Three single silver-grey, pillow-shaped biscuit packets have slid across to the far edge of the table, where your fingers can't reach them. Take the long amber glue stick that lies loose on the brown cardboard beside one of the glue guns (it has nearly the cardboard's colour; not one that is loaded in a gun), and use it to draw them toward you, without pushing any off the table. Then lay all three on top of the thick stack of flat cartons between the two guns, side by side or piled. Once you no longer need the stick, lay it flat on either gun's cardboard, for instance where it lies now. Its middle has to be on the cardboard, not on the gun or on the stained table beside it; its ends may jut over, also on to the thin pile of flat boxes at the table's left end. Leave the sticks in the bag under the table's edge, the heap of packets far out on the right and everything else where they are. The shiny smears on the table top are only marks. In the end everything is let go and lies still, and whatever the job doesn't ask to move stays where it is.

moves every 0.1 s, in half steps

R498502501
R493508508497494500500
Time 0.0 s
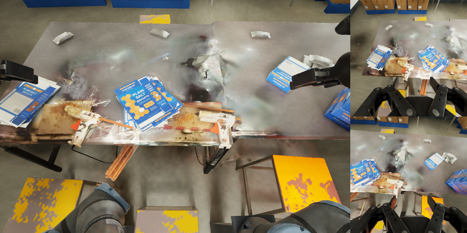C559 R590587328501589545600497505088 L406582325499587549600500503088

R486520518494488499500
R478534530492480499500
R469548542489470499500
R463564554486462498500
R458580563484454499500
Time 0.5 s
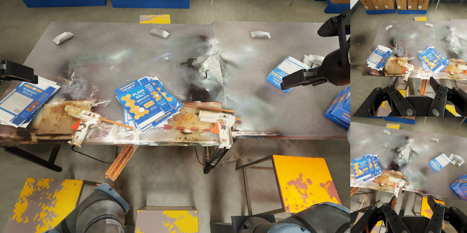C559 R587591332497591542599497515088 L406582325499587549600500503088

R455594573483448501500
R453608579482442503500
R452622585483436508500
R454632588486432511500
R459642587488428514500
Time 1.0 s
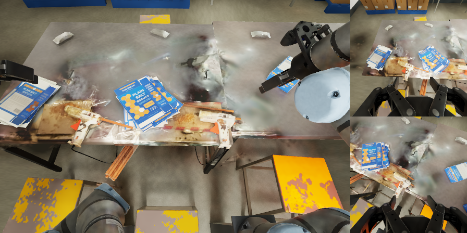C559 R579609345483594529589501546088 L406582325499587549600500503088

R465650585492426519500
R471656583496424521500
R477660578501426524500
R485660572506428528500
R492660565510430530500
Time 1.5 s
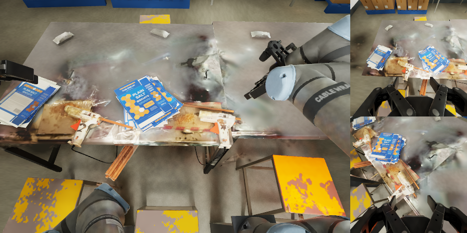C559 R575632357464592517563511576088 L406582325499587549600500503088

R498656557516434533500
R502652549518438534500
R508644540523444533500
R510634533526450533500
R514622525526456530500
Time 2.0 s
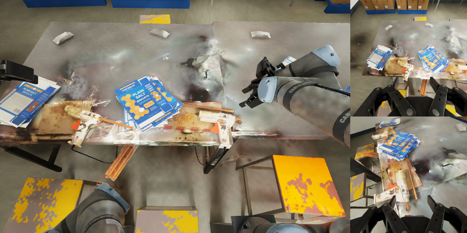C559 R575654365444582511534511593088 L406582325499587549600500503088

R515610519528462529500
R515596513525468526500
R515582509523474523500
R512564506519480518500
R510546503513486513500
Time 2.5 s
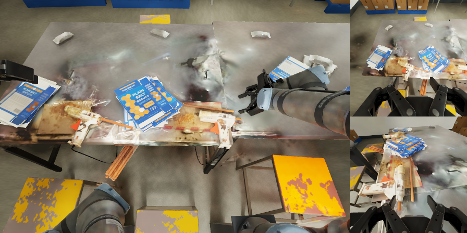C559 R577667367433573510518503598088 L406582325499587549600500503088

R506530501509492508500
R503518500505496504500
R503510500
R502506499
hold
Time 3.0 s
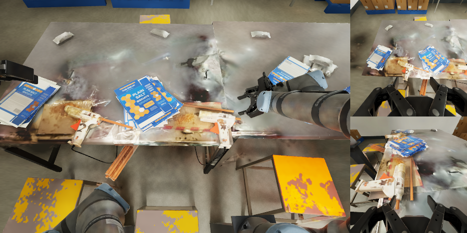C559 R577671367430571510515500599088 L406582325499587549600500503088

hold
hold
hold
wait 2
R500506503498500501460
R498512504498500501460
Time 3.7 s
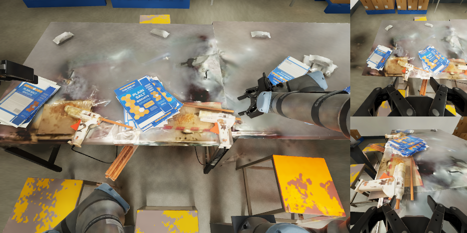C559 R577671367430571510515500599088 L406582325499587549600500503088

R496518505500500500460
R495522506
R493524508500500500460
R492526506500500500462
R491530505500500500475
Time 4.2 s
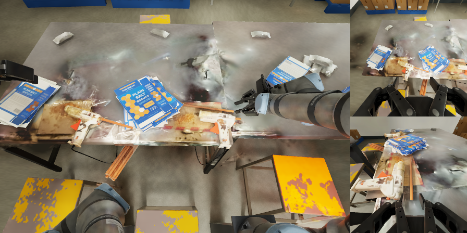C559 R577675368430571510515500599044 L406582325499587549600500503088

R489534506500500500475
R485536507500500500482
R483538508500500500495
R485534507
R486530505
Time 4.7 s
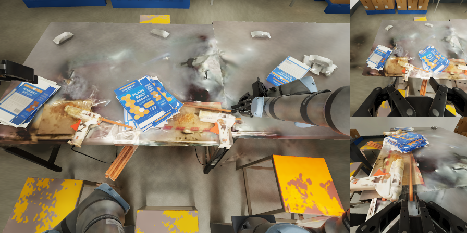C559 R575680369430571511515500599022 L406582325499587549600500503088

R488522504
R490516503
R491510502
R493508500
R493506500
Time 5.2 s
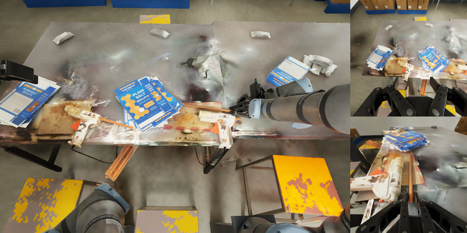C559 R574682369430571511515500599022 L406582325499587549600500503088

R493506500
R493506500
R493506500
R493506500
R493506500
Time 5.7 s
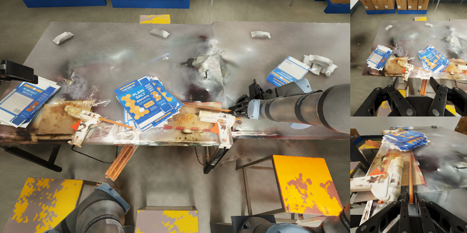C559 R573683369430571511515500599022 L406582325499587549600500503088

R494506502
R496504501
R496504501
R497504500
R499502498
R503500498
R503498498
R505498496
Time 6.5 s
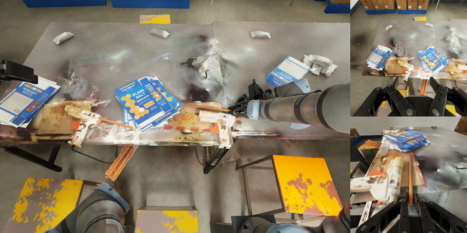C559 R572683369430570511515500599022 L406582325499587549600500503088

R506496498499500498478
R506496498500500500478
R506496501500500500478
R504496502
R503496500500500500488
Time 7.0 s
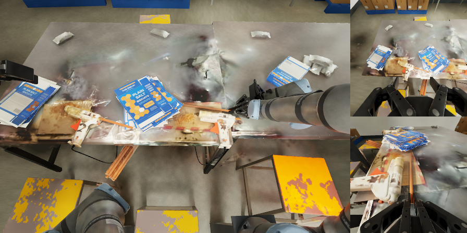C559 R573683369430571510515500599011 L406582325499587549600500503088

R503494500500500500490
R507476502500500500490
R508458501500500500490
R519436515500512500490
R526420528500522500490
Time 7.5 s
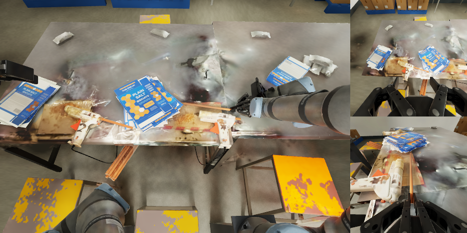C559 R574679369430571511516500599011 L406582325499587549600500503087

R539410544500536500490
R545404556502548499490
R552402564502554499490
R555400569502558499490
R553408565500558500490
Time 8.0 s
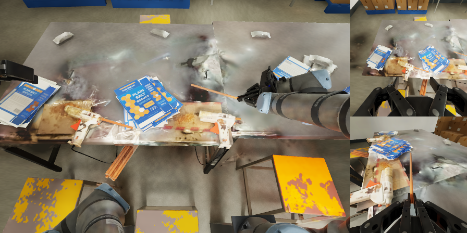C559 R581666377435571527539500592011 L406582325499587549600500503088

R550414562500554500490
R543426556501546502490
R535436549501538502490
R524456535503526500490
R514472522502518499490
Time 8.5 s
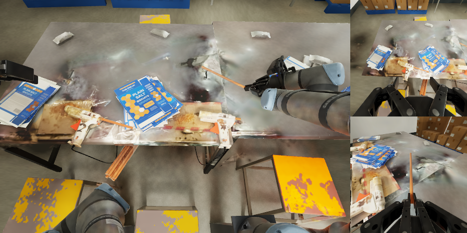C559 R587656384442571541558501582011 L406582325499587549600500503088

R507484515502510499490
R502492509
R500500500500500500490
R500500500
hold
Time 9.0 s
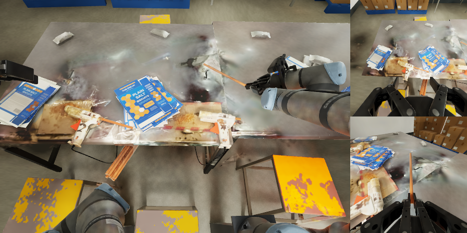C559 R588655386444571543561500579011 L406582325499587549600500503087

hold
hold
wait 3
R503500508500502500490
R511500524500504497490
R526502553502506493490
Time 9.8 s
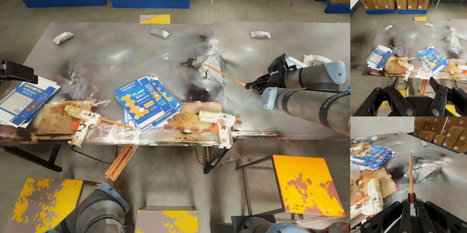C559 R588655387444571543561500579011 L406582325499587549600500503088

R544504587503510488490
R562506624505514484490
R583506658506516478490
R601508687508520474490
R619508711508524471490
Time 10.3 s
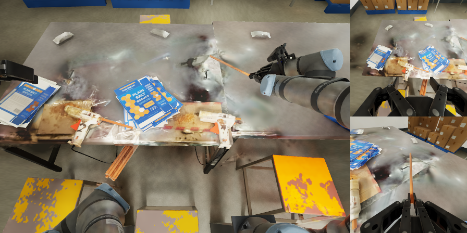C559 R598655406454574549566492575011 L406582325499587549600500503088

R634510727510528470490
R607508678509522475490
R617510682508524474490
R628510686509526473490
R647512705511530469490
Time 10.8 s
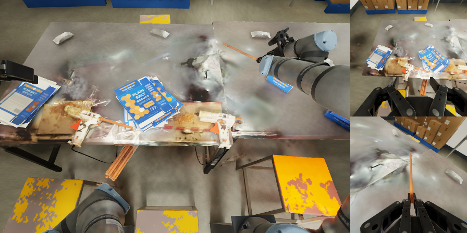C559 R614657433470577556572480566011 L406582325499587549600500503088

R665512714513534465490
R630510662510528474490
R635508656512530473490
R639508648512532473490
R652508648512534470490
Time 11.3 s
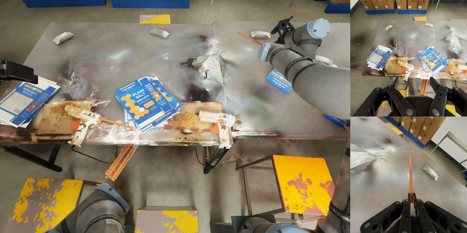C559 R636658461491577564577465553011 L406582325499587549600500503088

R660508642514538469490
R660508627514538469490
R653508607514538472490
R643506587512536473490
R628504568512532476490
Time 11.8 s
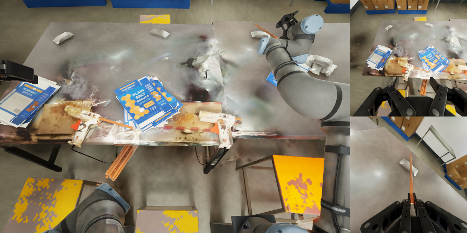C559 R661659482518571568579448533011 L406582325499587549600500503088

R612504550511530479490
R594502534509526483490
R575502523509520485490
R554502514505514491490
R533502507504510495490
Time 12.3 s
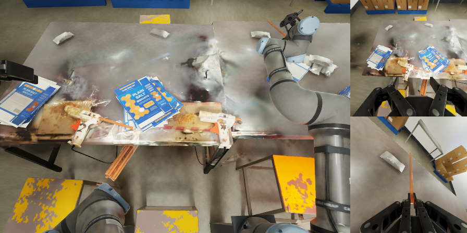C559 R674660488532565569577440521011 L406582325499587549600500503088

R520502503502506496490
R510502500
R506502501
hold
hold
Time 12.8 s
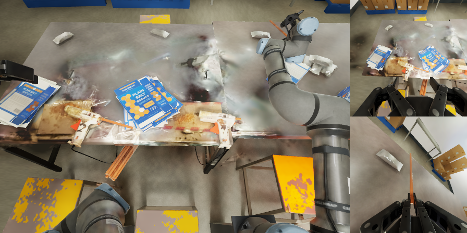C559 R677660488535564568577439519011 L406582325499587549600500503088

hold
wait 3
R500510500
R500520500
R501530502
R501538502500500503490
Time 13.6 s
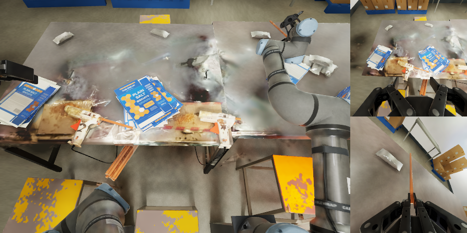C559 R677662488535564568577438519011 L406582325499587549600500503088

R503542500
R504540502
R506540501
R506540501
R504540502
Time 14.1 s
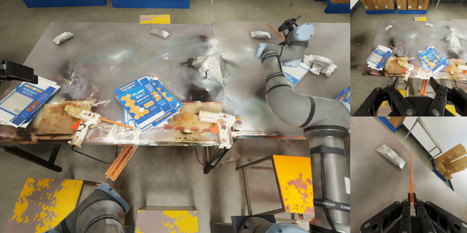C559 R677668489534564568577439519011 L406582325499587549600500503087

R504542502501500502490
R504542502
R506542501
R493532498501490502490
R479522496501482502490
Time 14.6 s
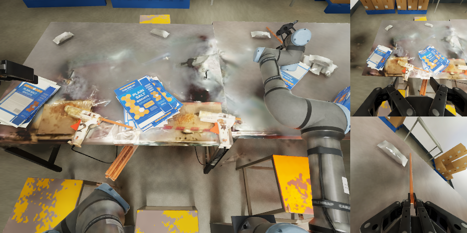C559 R677674489533564569577440519011 L406582325499587549600500503088

R468512492501470502490
R460502490500460500490
R457494487500450500490
R455494484500442500490
R455494487500438500490
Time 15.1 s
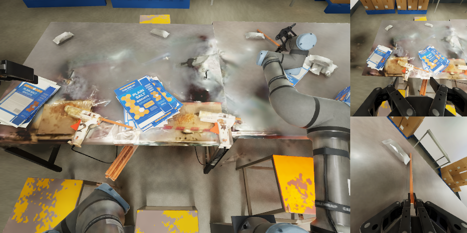C559 R672676488519565574573440533011 L406582325499587549600500503088

R451494489500434500490
R451492492500434500490
R451492495500432500490
R451498489500436500490
R453500485500440500490
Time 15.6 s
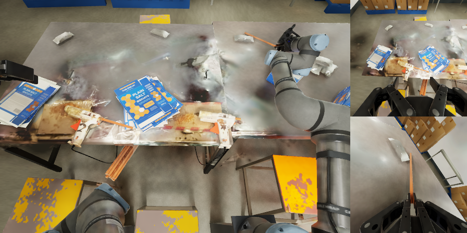C559 R664675487491565576555440558011 L406582325499587549600500503088

R454500480501448502490
R456500479501456502490
R457500477501460502490
R457500477500464500490
R459500476500464500490
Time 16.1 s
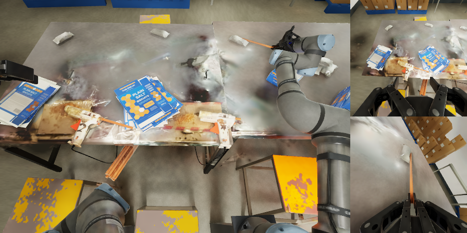C559 R657675484474564572542440568011 L406582325499587549600500503088

R458500474500466500490
R459498473500466500490
R459496473500466500490
R459494473500470500490
R459494473500474500490
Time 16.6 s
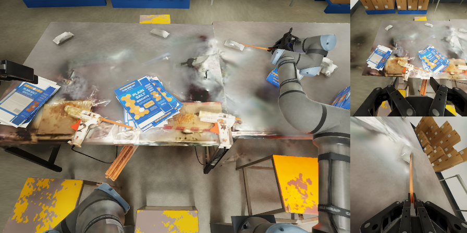C559 R651676480462564566529440575011 L406582325499587549600500503088

R461494472500474500490
R462494471500472500490
R461494469500474500490
R461494469500476500490
R462494471500478500490
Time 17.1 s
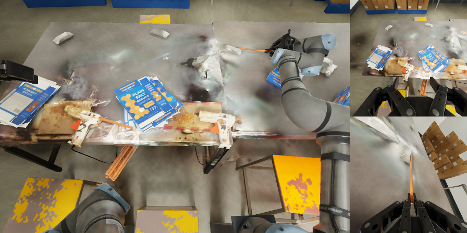C559 R644676476452564560517440578011 L406582325499587549600500503088

R462494471500480500490
R463494468500478500490
R463494465500474500490
R465494464500476500490
R465494464500478500490
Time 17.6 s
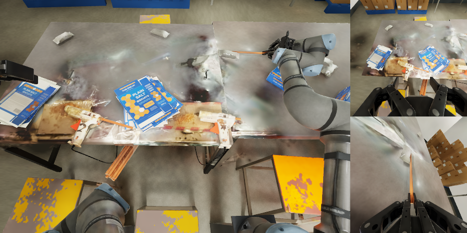C559 R640675471446565554509440580011 L406582325499587549600500503088

R467496467500478500490
R468496469500478500490
R475476481500482500490
R484456492501488502490
R486426505501498502490
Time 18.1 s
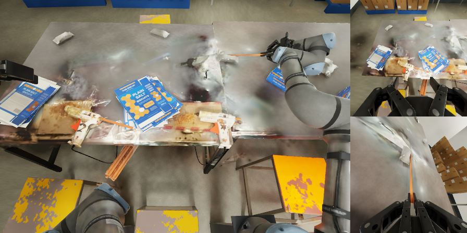C559 R635674467441565548500440580011 L406582325499587549600500503088

R487400515501508502490
R476398518500524500490
R467406520500536500490
R462420516500544500490
R461432515500548500490
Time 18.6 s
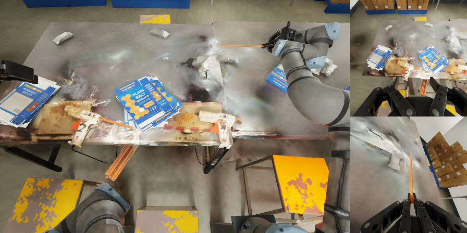C559 R632661470447565555510440580011 L406582325499587549600500503088

R464444512500542500490
R469454509500536500490
R479466506501526502490
R485476504501516502490
R491484502501508502490
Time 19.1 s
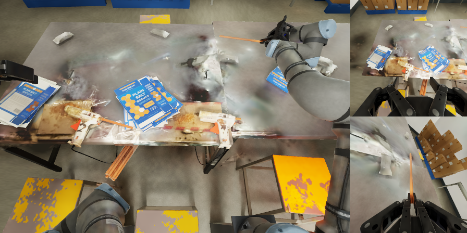C559 R628655472457564563524440577011 L406582325499587549600500503088

R494490499
R497492500
R499494498
R499494498
hold
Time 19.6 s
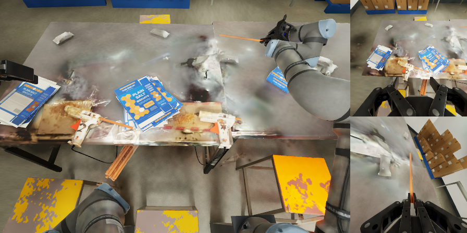C559 R627654472458564564525440576011 L406582325499587549600500503088

hold
hold
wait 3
R487506510499502498490
R453516534495506496490
R400530570494514495490
